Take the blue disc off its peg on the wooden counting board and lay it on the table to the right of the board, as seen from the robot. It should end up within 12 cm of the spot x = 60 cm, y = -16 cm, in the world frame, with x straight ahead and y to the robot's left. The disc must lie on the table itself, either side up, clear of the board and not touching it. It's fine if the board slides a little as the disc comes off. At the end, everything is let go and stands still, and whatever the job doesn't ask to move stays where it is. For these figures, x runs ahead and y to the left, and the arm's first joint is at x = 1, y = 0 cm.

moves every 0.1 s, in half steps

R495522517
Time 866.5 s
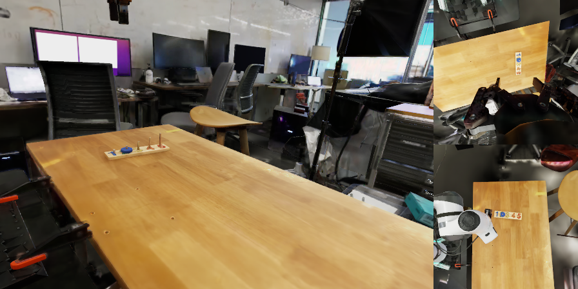C518 R440486417499599516448486584088e373409308

R491544533497498500500
R486566550496498499493
R483580560494498500493
R484584564494498500495
R491562548
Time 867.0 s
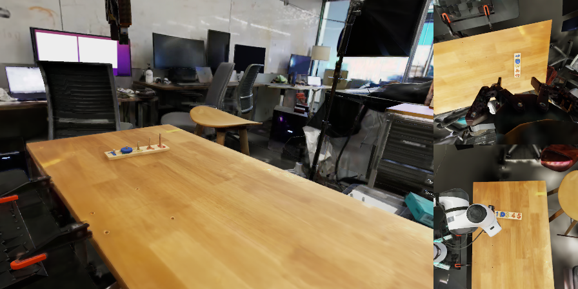C518 R437497425498599513445488583081e377408314

R492560547496500499496
R493562548
R492568555496500496495
R495554544
R496560545494498497495
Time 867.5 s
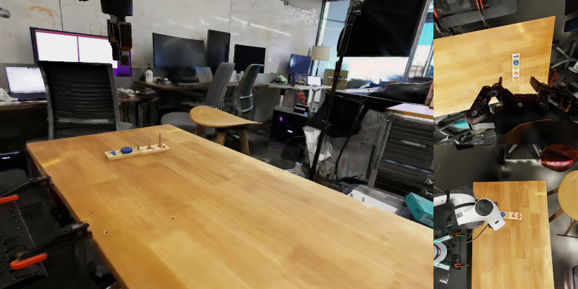C518 R434509432498599511445490583077e384407323

R496562548494498497495
R497570557
R498554550
R496560551496498499500
R496562554
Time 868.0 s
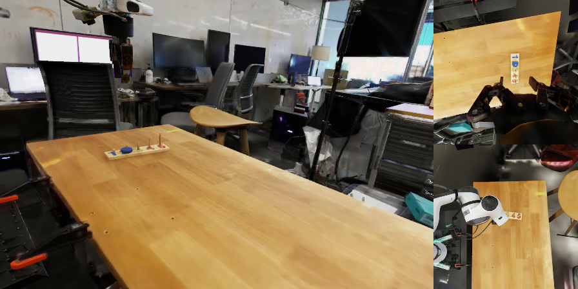C518 R432521439499600509443492582072e391407332

R495572558494498497500
R495556550
R495562550496498499491
R496566551496498499491
R496576554496498499494
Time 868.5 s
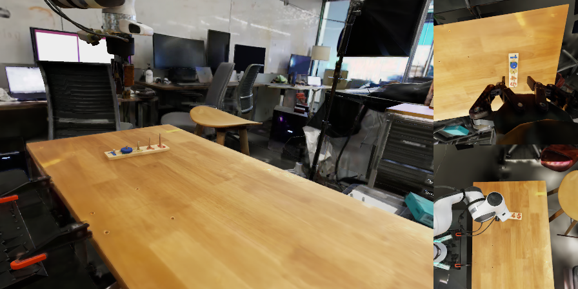C518 R430533445499600506442495581063e399410343

R498562547
R496568548
R498572547496500499500
R498580550
R499564543
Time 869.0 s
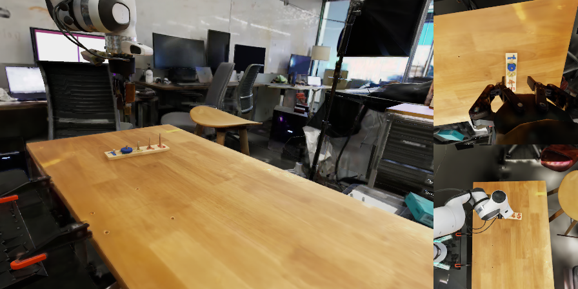C518 R428547451499600504441497580064e407415353

R502570540496498499500
R506572535
R507572534
R506570532497500497500
R505548527
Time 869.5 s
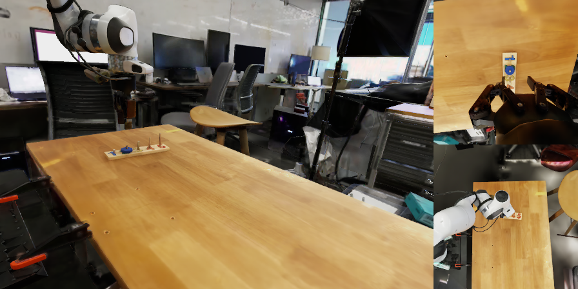C518 R427560455499600501440498580064e412421362

R507540522
R509532519498500496500
R510528515
R510528515
R509524514
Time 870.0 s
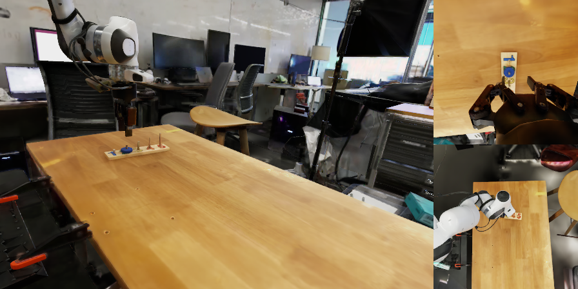C518 R427566456499600500439499579064e415425367

R509524514
R509522514500500497500
R509522514
R510518512
R509512511
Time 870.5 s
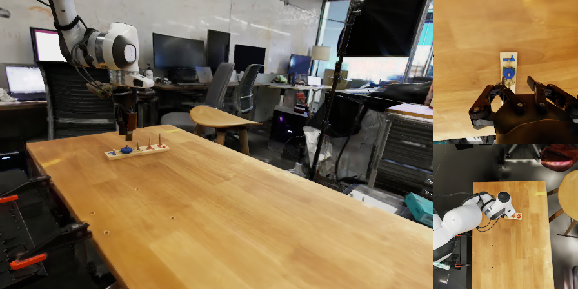C518 R427569457498600500439499579064e416427369

R509506511
R509502511
R510500510
R510500510
R507500507
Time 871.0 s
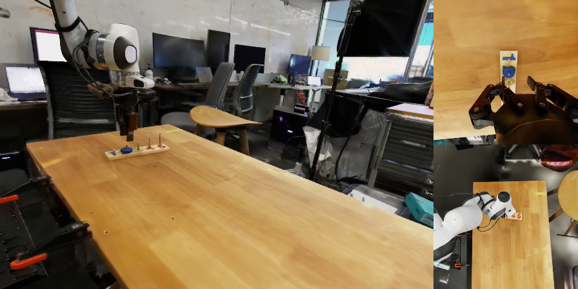C518 R428570458499600500439500579064e416428369

R504502504
hold
hold
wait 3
R504504481
R506508467
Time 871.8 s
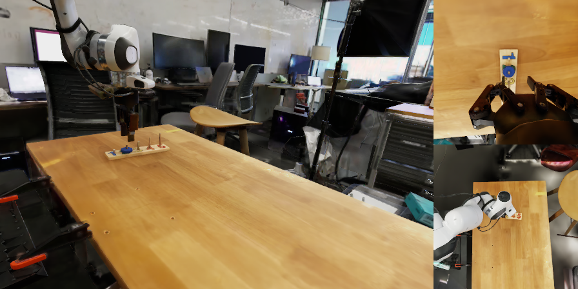C518 R428570458500600500439500580064e416428370

R506508464
R503518467
R500522473
R499524480
R499526483
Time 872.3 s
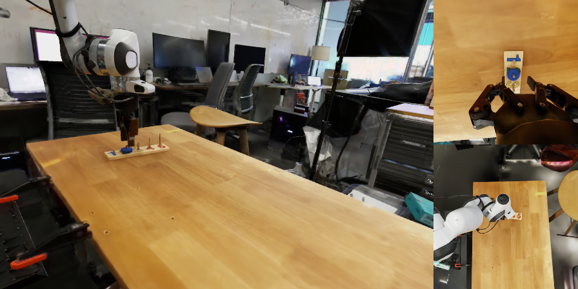C518 R429574455500600500439500580064e417429370

R498520487
R497518489
R495518490500498500500
R497518492
R497520492
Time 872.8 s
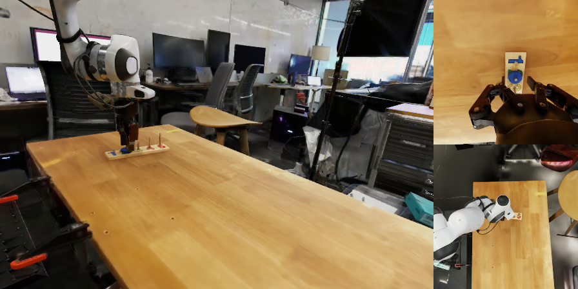C518 R429578454500600499439501579064e418430372

R498514493
R497508494
R498502496
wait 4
R498500496
R498500496
R498500496
R498500496
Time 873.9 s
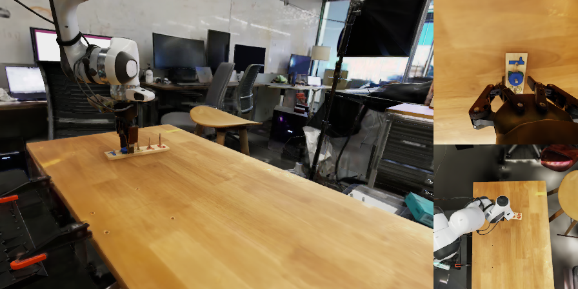C518 R429579453500600500439500579064e418431372

R498498496
hold
hold
hold
R501496499
R501496499
R501496499
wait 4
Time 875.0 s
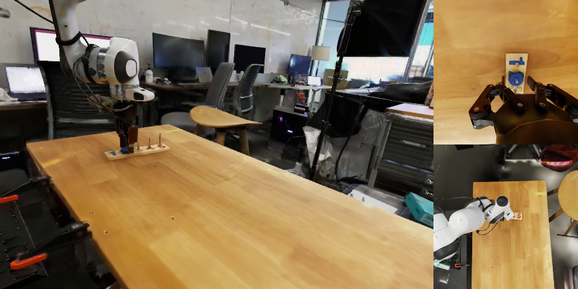C518 R429579453500600500439500579064e418431372

hold
hold
hold
R500500500500500500460
R500500500500500500460
R500500500500500500460
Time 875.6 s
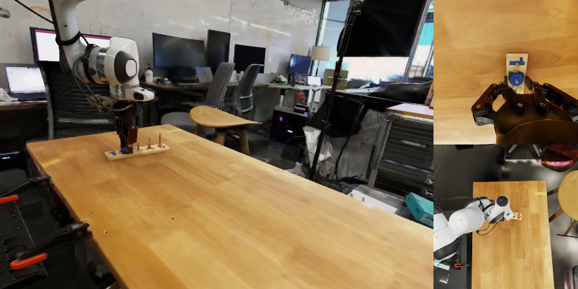C518 R429579453500600500439500579047e418431372

R500500500500500500460
R500500500500500500460
R500502500500500500462
R500502500500500500462
R500500500500500500462
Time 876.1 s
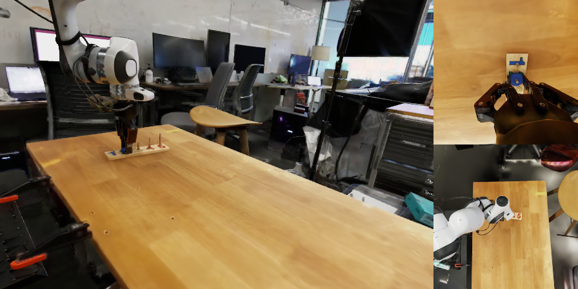C518 R429579453500600500439500579038e417430372

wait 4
R500490497
R498480493
R498462493
R497444494
R495432493
R494424492
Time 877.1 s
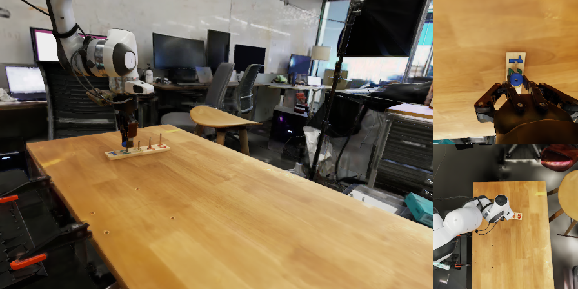C518 R430572453502600501439500579038e416427369

R491442489496500504490
R492464488496500504490
R491484489496498507490
R491496489496498507490
R491500492496498507490
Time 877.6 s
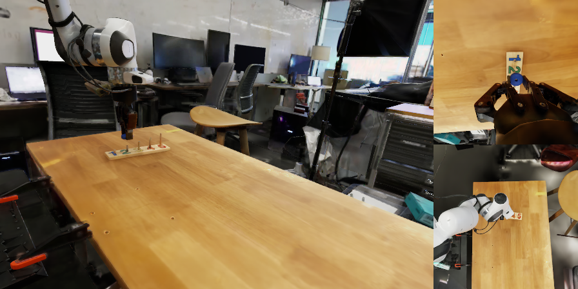C518 R430567453503600501439501579038e414424365

R491498492496498507490
R493498496497498506490
R496496499
hold
hold
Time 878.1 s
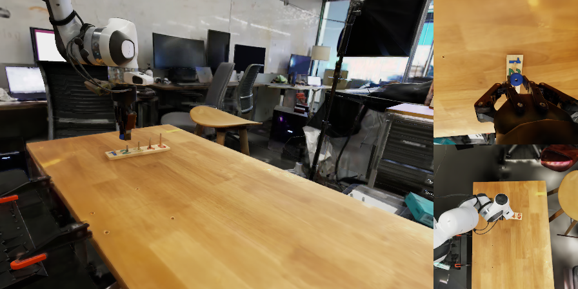C518 R429567452500600500438500579038e414424365

R502498504
R502498504
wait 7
R525500485
R550498470
R573496456
R587494444
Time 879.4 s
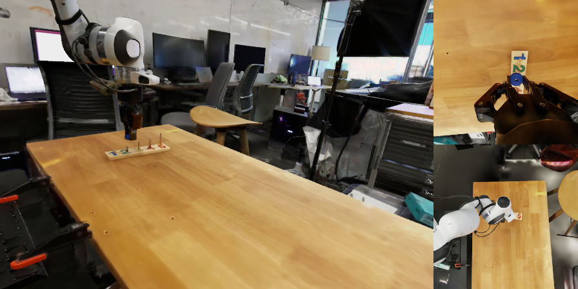C518 R435566450500600500439500579038e416423363

R588492437
R584492433
R580492435
R577494435
R578496436
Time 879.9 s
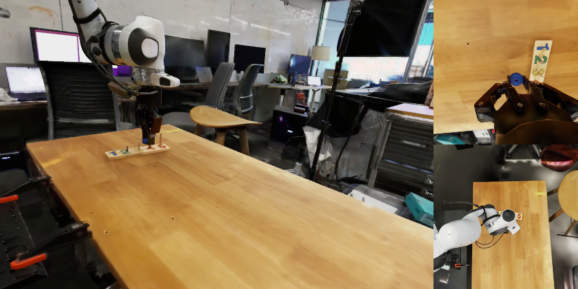C518 R452565439499600499439500579038e420422359

R578498436
R578498439
R578500439
R578500442
R578502442
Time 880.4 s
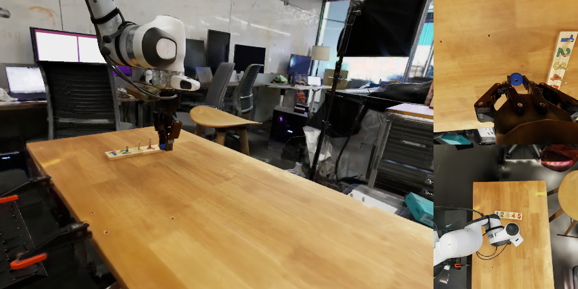C518 R468565429499600499439501579038e424422355

R580502443
R581504444
R583504449
R586506451
R586510454
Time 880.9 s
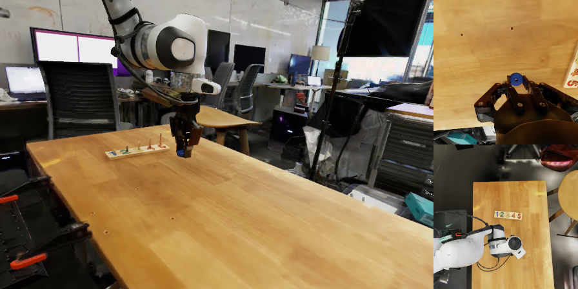C518 R483565418499600499439501579038e428422351

R587514456
R587522456
R589526457
R589528457
R592530457
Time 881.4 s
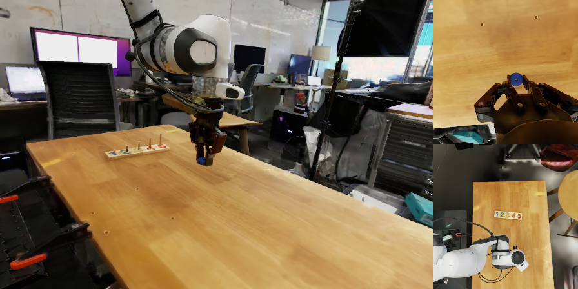C518 R498566408500600499439501579038e433424348

R592532457
R592534457
R589538457
R589542457
R583544460
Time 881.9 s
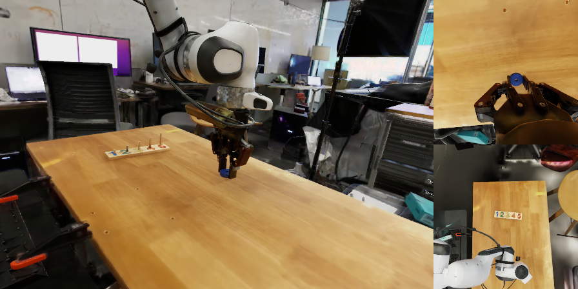C518 R513570399500600500439500579038e441429346

R564538472
R554540479
R543540486
R539540487
R536538487
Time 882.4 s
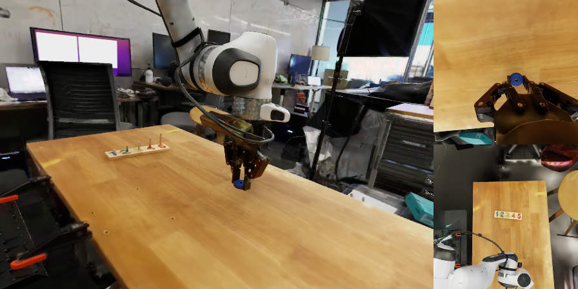C518 R521574394500600500439500579038e446433345

R533534487
R528528490
R522528493
R518530495
R515532495
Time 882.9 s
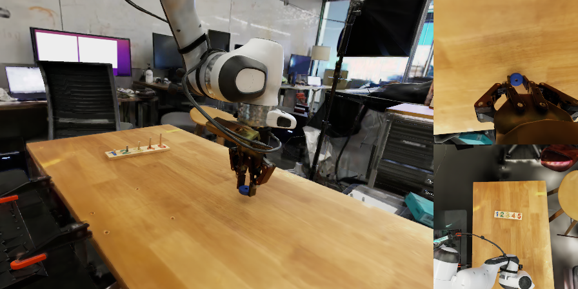C518 R524577393499600500439500579038e449436345

R515534495
R515532495
R514526497
R513522498
R513518498
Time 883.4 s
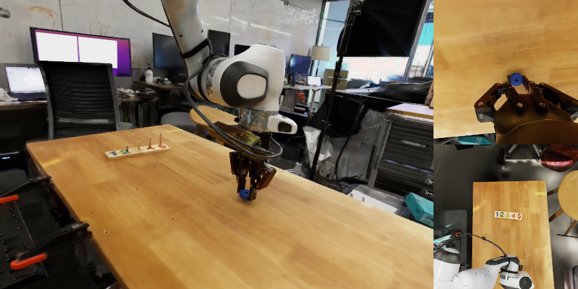C518 R525580392499600500439500579038e450438346

R511516500
R511514500
R510514498
R508512500
R507508501
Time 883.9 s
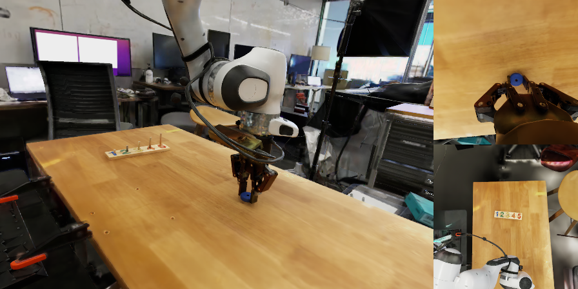C518 R526582392499600500439500579038e451439346

R504502501
hold
hold
hold
hold
hold
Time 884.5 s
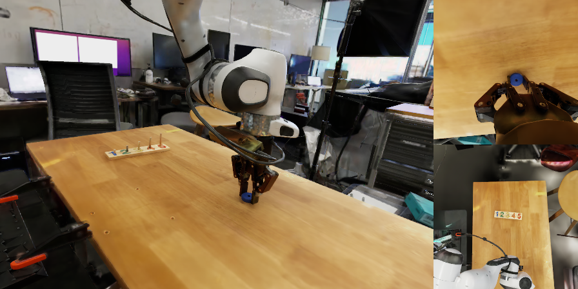C518 R527582392500600500439500579038e451440346

R497498500499500499523
R497498500499500499523
R497498500499500499523
R499498499499500499516
R498498496499500499507
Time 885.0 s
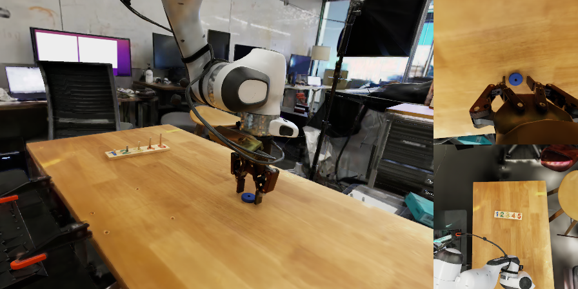C518 R527582393500600500438500579061e451440346

R498498496
R498498496
R497498497
R496498499
R496498499
R496498499
R496498499
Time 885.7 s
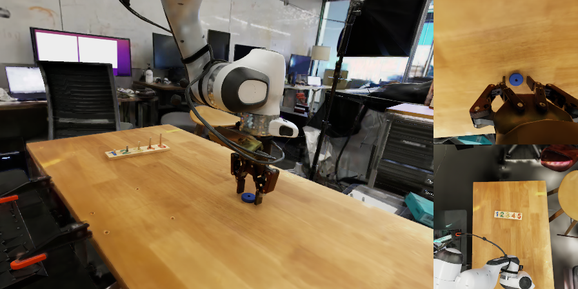C518 R527582392500600500438500579061e451439346

R499478499500502500510
R499456499500500500510
R499418499500500500526
R494388497500500503518
R490366496499500504516
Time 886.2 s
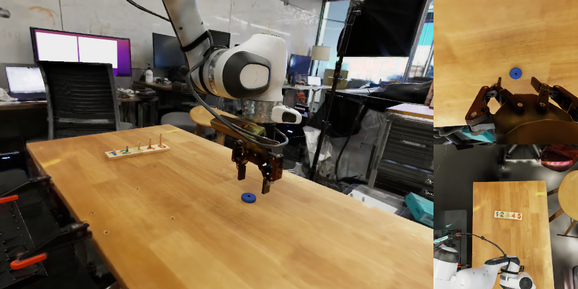C518 R529572392503600500438502579085e447435345

R484356496499500507507
R480396498502500507500
R479440499503500508500
R479480499503500508500
R480502501503500511500
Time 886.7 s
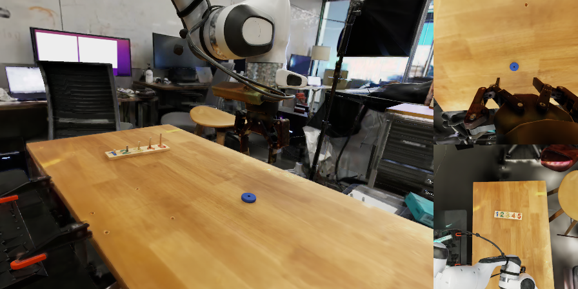C518 R528556392504600498439504579088e440426342

R485508502505500510500
R487504505505500510500
R493502505505498507500
R499500504
R502500504
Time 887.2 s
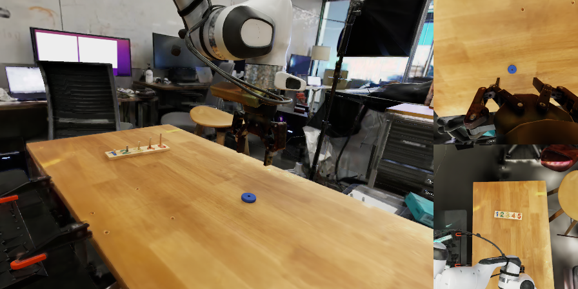C518 R526557392500600500439500579088e440426341

R503500506
R504500504
R504500504
R506500503
R504502501
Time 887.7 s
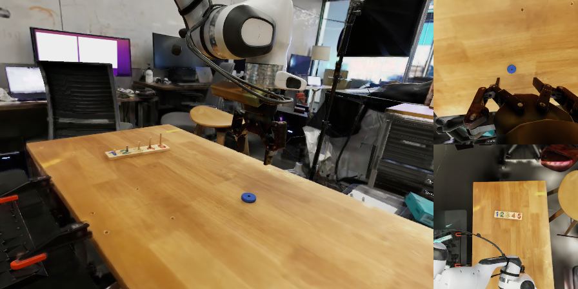C518 R526556392500600500439500579088e440426341

R504502501
R503504500
hold
hold
hold
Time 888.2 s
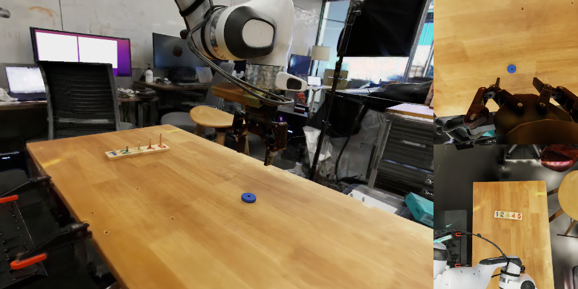C518 R526557392500600500439500579088e440427341

hold
hold
hold
hold
hold
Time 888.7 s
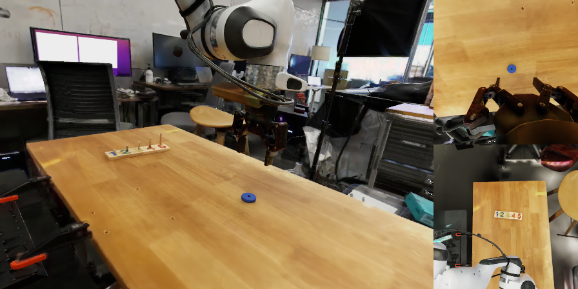C518 R526557392500600500439500579088e441427341

hold
hold
hold
hold
hold
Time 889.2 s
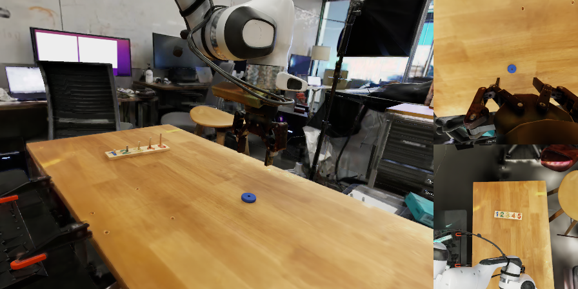C518 R526557392500600500439500579088e441427341

hold
hold
hold
hold
hold
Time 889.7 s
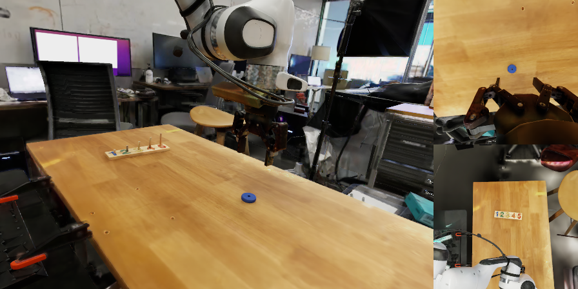C518 R527557392500600500439500579088e441427341

done
